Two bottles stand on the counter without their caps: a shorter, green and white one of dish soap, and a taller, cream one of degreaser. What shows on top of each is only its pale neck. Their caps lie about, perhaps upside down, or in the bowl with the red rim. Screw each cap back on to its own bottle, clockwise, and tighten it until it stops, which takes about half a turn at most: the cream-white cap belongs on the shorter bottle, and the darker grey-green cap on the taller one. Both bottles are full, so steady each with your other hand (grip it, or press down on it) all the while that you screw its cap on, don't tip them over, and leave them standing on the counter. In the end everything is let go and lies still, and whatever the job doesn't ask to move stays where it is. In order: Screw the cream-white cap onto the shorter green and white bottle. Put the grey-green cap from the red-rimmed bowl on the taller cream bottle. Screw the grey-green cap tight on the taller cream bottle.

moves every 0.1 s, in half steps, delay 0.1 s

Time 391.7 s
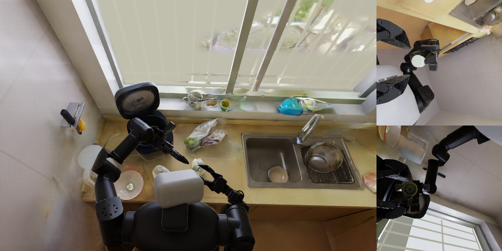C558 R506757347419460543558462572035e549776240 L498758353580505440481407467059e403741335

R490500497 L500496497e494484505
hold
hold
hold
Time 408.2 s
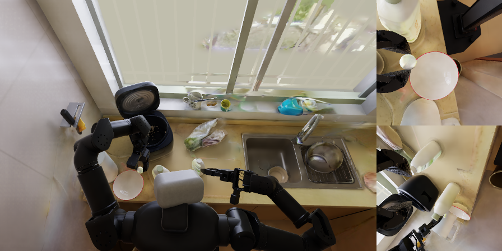C558 R518778353421548538440427468058e617726264 L432792359489596475401491511034e405674335

L586454556518430494490e501464477
L593460548516428491490e492472479
L606466536509428486490
L608470532508430487490
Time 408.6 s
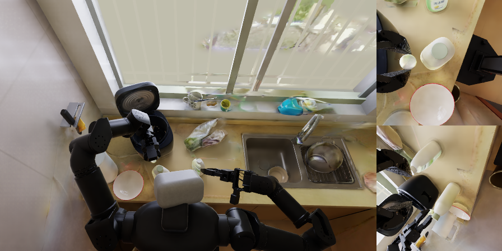C558 R518778353421548538440427468058e617726264 L452783370507598484410499456034e408666331

L611478525506432485490
L614484520502432483490e514496502
L621492512499432481490e511512514
L632498504495432476490
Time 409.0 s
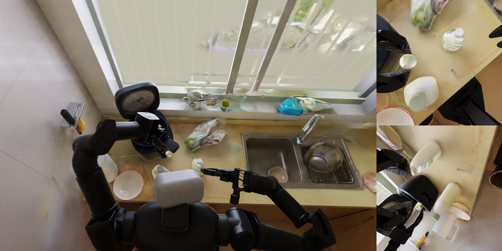C558 R518778353421548538440427468058e617726264 L476780376525597495448509415034e413664331

L635506494491434477490
L636512492489434476490
L629516489488440474490e517564542
L622518487487446475490e507580547
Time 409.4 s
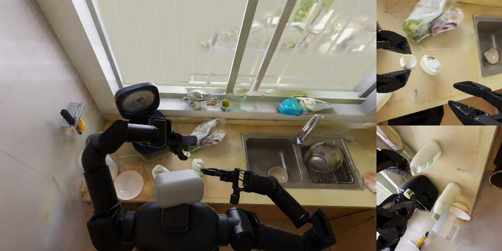C558 R518778353421548538440427468058e617726264 L502783375541591505497507400034e419670336

L594512485487462480490
L562508489492478486490
L528504501497490492490
L511500502e498516507
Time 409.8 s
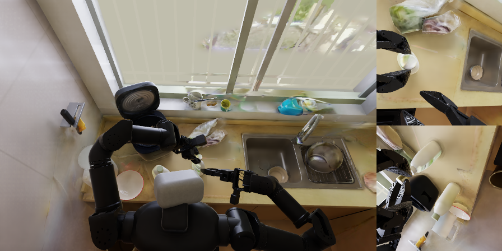C558 R518778353421548538440427468058e617726264 L515785372549587508517499401034e420679341

L505496506
L505496506
L503498508
L502498506
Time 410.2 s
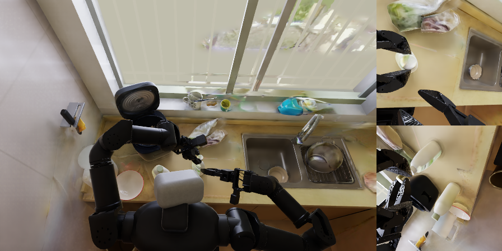C558 R518778353421548538440427468058e617726264 L515785373549587508517499401034e420680341

hold
hold
hold
L500508500
L498516501
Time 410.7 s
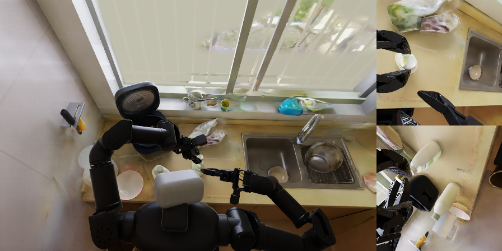C558 R518778353421548538440427468058e617726264 L516785373550586508517500401034e420681342

L496528498
L493536498
L493536498e491538512
L496530498e490538510
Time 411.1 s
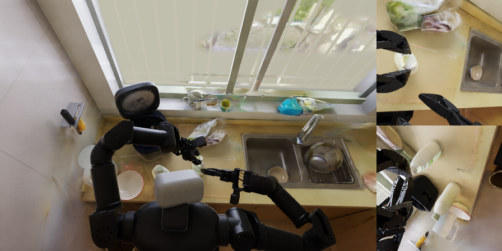C558 R518778353421548538440427468058e617726264 L515791373549587508516500401034e420684343

L502518499
L500514500
L500508500501498502529
L500504500501498502529
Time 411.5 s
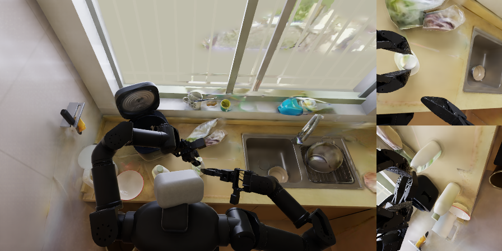C558 R518778353421548538440427468058e617726264 L515794373549587509518500402039e419689344

L499502496500500500523e492514503
L499502496500502500509e490516503
L501498494
L500496497
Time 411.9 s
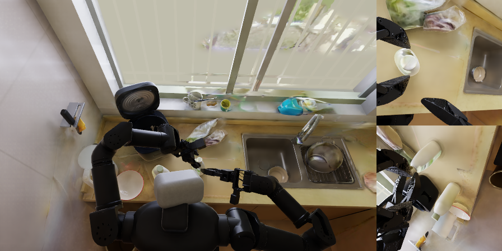C558 R518778353421548538440427468058e617726265 L515794373549587509517500402062e417690344

R501500502503498498500 L490484497
R502500506505496494500 L483472498500498500500
R508500517516484478500 L471468501508488497500
R514500529525476464500 L462472503515480494500e429510485
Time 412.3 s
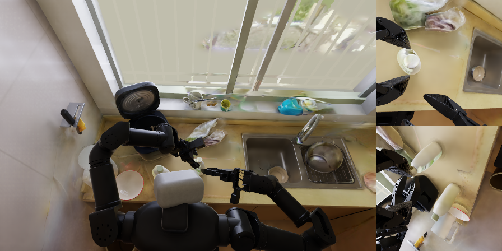C558 R519778354423552536437433461058e618720269 L512790373550586513522503402062e412690343

R516498538533466453500 L465494496520470487519e416542485
R515500541536458448500 L471512494525460479519
R514500539535452447500 L477534479525458477526
R511502534532450446500 L482544479527458475517
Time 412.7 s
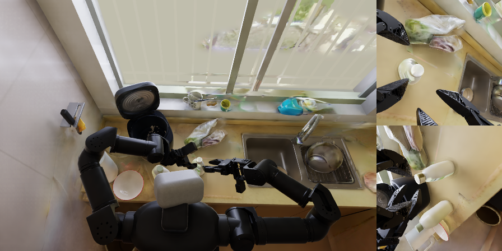C558 R522779362435570530435470430058e616700287 L506789376552572545550517415082e401701340

R506502535530444446500 L491550467526458471510
R501504532528440447500 L495552464528456467500
R497504532525436449500 L503556453525460464500e520678470
R492504526519432451500 L510558450527462463500e539686451
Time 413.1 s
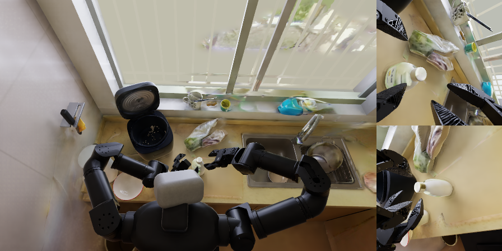C558 R523780368454586521468506405058e604678305 L505796372548544576578519440093e401728337

R486506525515430454500 L514554455530462460500
R483508520513428453500 L524550452530464460500
R479510515507426455500 L522544459526472468500
R472508513503422458500 L521534465523480473500e547614395
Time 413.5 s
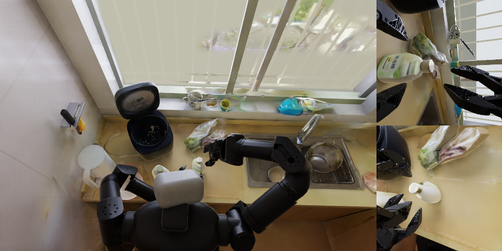C558 R520781371477597510525516404058e585667319 L510803364535512593593504464093e411758325

R473510510498428464500 L508520484514486485500e514576412
R470512507493432468500 L492520493502488496500
R478510507496452478500 L494502505503494500500
R484506505498472487500 L495500504e486516468
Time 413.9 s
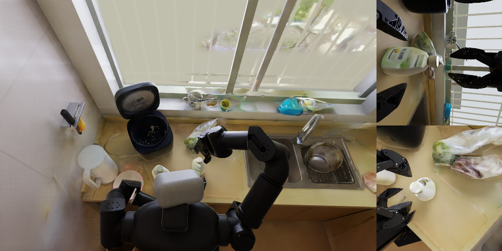C558 R515783372497600501568503427058e569664327 L511805361531503595595499469093e416770313

R494502502498488494500 L495500504e483516470
R495500504 L488504504
L492500503
hold
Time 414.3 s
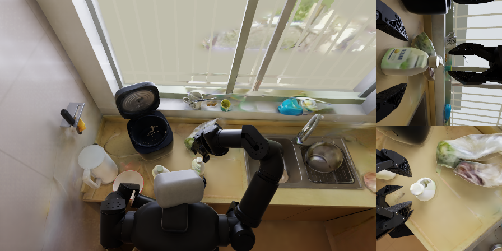C558 R514784373500600500571500430058e566664329 L511805362530503595595500470093e415771311

hold
hold
hold
hold
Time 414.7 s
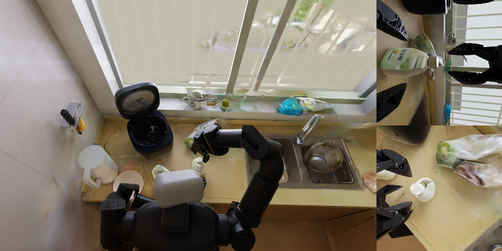C558 R514784373500600500572500430058e566664329 L511805362530503595595500470093e415772310

hold
hold
L502500513
L507500527
L511500544e501510482
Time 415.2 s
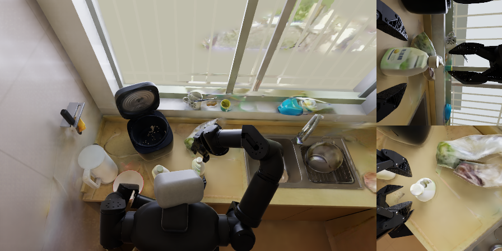C558 R514784373500600500572500430058e566664329 L511806364530504595595500470093e415772310

L515498554e503514478
L506506555
L510504557
L515498551
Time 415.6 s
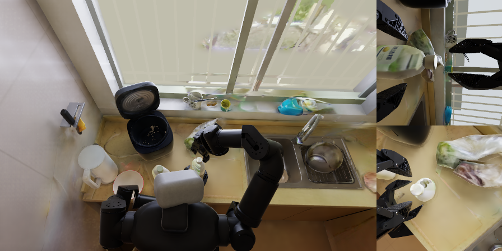C558 R514784373500600500572500430058e566664329 L515806374530504595595500470093e417773308

L514496552e515504496
L509496533499500498460e508506491
L498502514499498498460
L500502503500500500460
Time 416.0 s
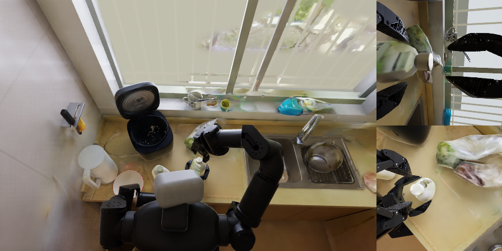C558 R514784373500600500572500430058e566664329 L517806381530503595595500470073e419774308

L500502503500500500463
L500502503500500500465
L500502503500498500465
L498502501500498500465
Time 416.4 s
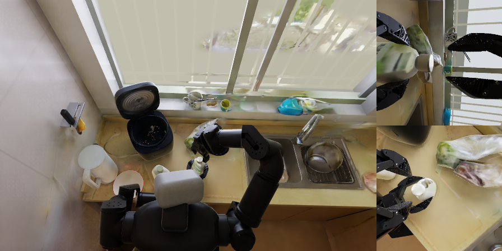C558 R514784373500600500572500430058e566664329 L517806381530503595595499470071e419774308

hold
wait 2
R501510502
R504522502
R507534502
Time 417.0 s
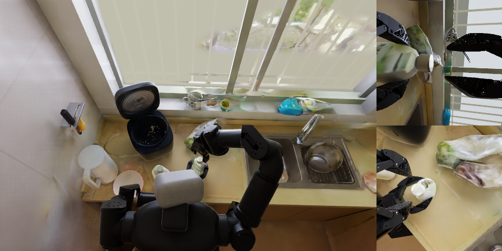C558 R514785373499600500572501431058e566665330 L517806381530503595595499470071e419774308

R510540503
R508542501
R504540499
R504526499500500497468
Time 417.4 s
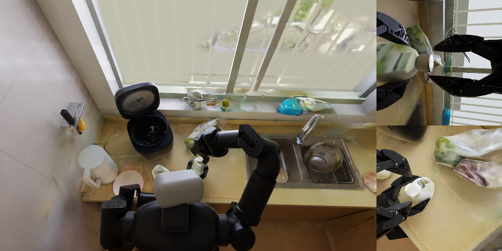C558 R514793373499600500572501431058e565669332 L517806381530503595595499470071e420774308

R504514499500500497468e509518508
R504506502500502500477e515516504
R497504500500502503492
R499504498500510500493
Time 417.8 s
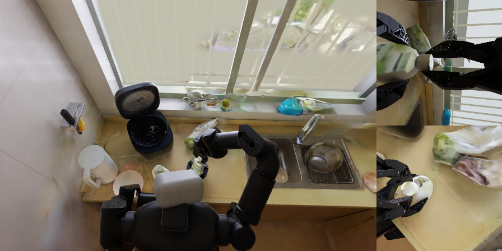C558 R515795374501600500572500431035e565671334 L517806381530503595595499470071e420774308

R499504498500520500493
R499504498500542500490
R499504498500558500490
R498504497501564502490e497518512
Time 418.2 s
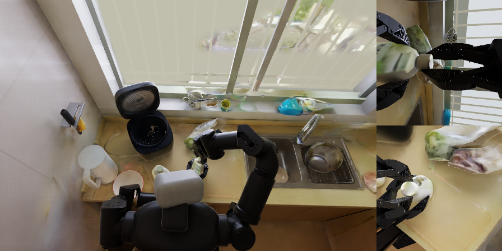C558 R515795374501600500548500412035e564673334 L517806381530503595596499470071e420774308

R496504498501570502490e498526514
R496504498498572501490
R497502500498570501490
R497502500500568500504
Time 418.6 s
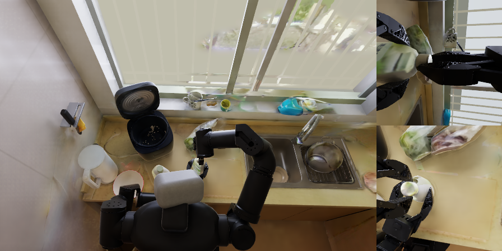C558 R515795374501600500497500400035e563677337 L517805381530503595595499470071e420774308

R497502500500568500500
R497502500498566501500
R497502500500564503500
R498502501500564500505
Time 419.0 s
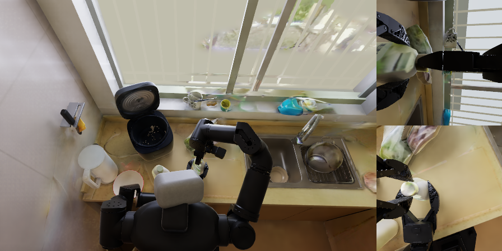C558 R515796373501600501450501413036e562681339 L517805381530503595595499470071e420774308

R500502500498566501500
R503502498498568501506
R503500498498568501500
R503500498498570501500e530502493
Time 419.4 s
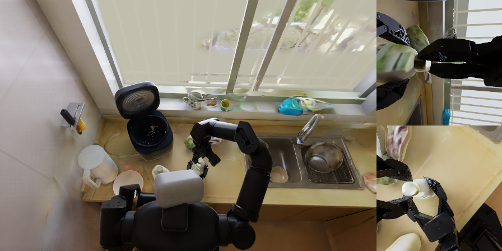C558 R515796374500600501414501449035e564681339 L517805381530503595596499470070e420774308

R502500496498572501500e537504490
R501500494498572501500
R501500494498572501500
R501498494498572501500
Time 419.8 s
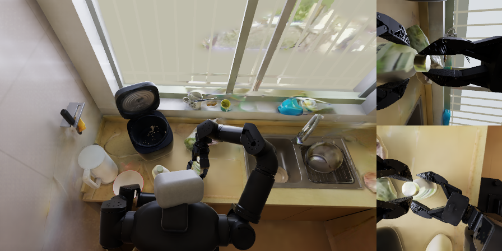C558 R515796374500600500400500501035e569681337 L517805381529503596596499471070e420774308

R501498494498570501500
R500498493500570500500
R500498493500570500500e518506494
R497498490498570501500e516512498
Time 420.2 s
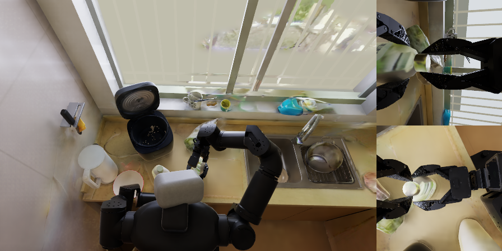C558 R516796375501600501415501553035e572680335 L517805381530503595596499470070e420774308

R494498489498570504500
R491498492500564503500
R492498493498558501500
R492500493498538501500
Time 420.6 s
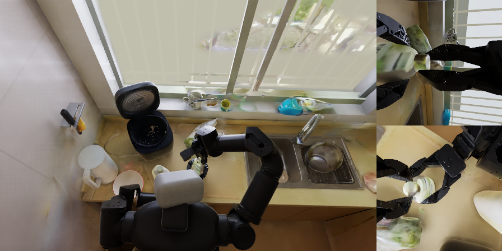C558 R516796374501600500452500588035e573681335 L517805381530503595595499470070e420774308

R491500494500522503500
R492498496500510503523
R493498498498502501522
R498498497498500501517
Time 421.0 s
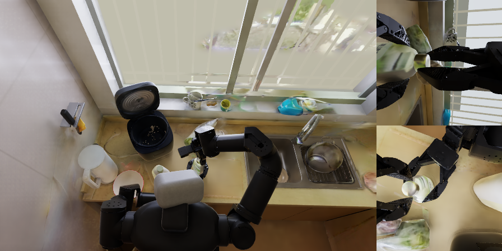C558 R515796374500600501461500592052e572682336 L517805381530503595595499470070e420774308

R499500496500500500506
hold
hold
hold
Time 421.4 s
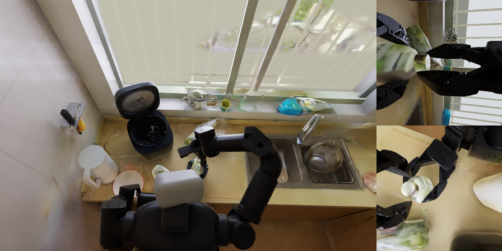C558 R515796373500600500461500592057e572682336 L517805381530503595595499470070e420774308

hold
R499488498 L500500500500500500524
R500474500 L500500500500500500524
R500450503500500500511 L499500496500500500520
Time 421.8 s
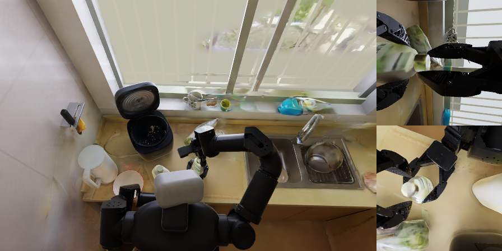C558 R515794373500600500460500592057e572680335 L517806381530504595596500470083e419774308

R500432503500500500511 L498492491500500500510
R498420504501500502528 L491482467
R500420503501500502523 L486472444
R500438503503500500520 L483468423e457510459
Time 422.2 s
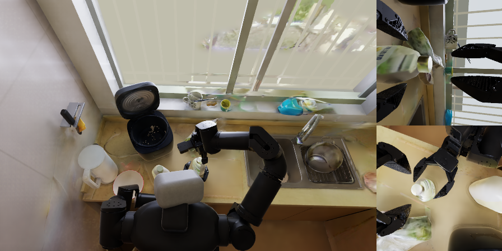C558 R515779373500600499461501592082e574674332 L514805375529504596596501471093e416774306

R498456504503500500510 L480466413e454514445
R500480500 L480474435
R501494502 L487480462
L495484484
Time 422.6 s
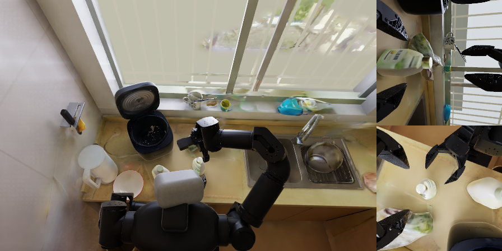C558 R515773373500600501461500592092e575671329 L510801362529504596596501471093e410776299

L501490494e495504484
L501490502e498504487
L500490503
L501488504
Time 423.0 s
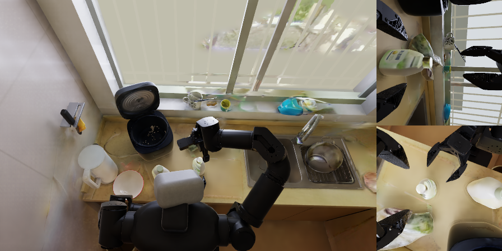C558 R515773373500600500461500592092e575671329 L510801360530505595595501470093e409776297

L501488504
L502490503
L501494502
L501496502
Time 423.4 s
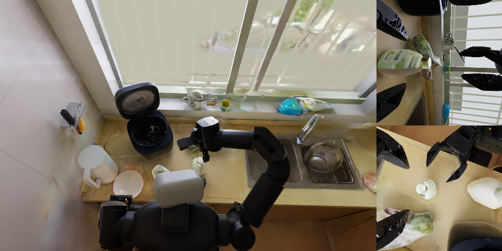C558 R515773373500600500461500592092e575671329 L510800361530504595596500470093e409776297

hold
hold
hold
hold
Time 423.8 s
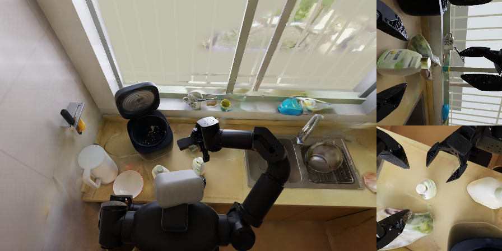C558 R515773373500600500461500592092e575671329 L510800361530504595596500470093e409776297

hold
hold
hold
hold
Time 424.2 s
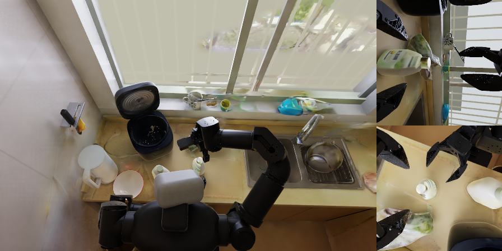C558 R515773373500600500461500592092e575671329 L510800361530504595596500470093e409776297

hold
hold
hold
hold
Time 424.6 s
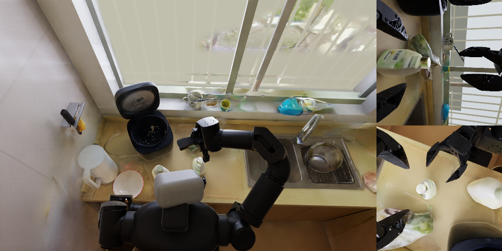C558 R515773373500600500461500592092e575671329 L510800361530504595596500470093e409776297

done
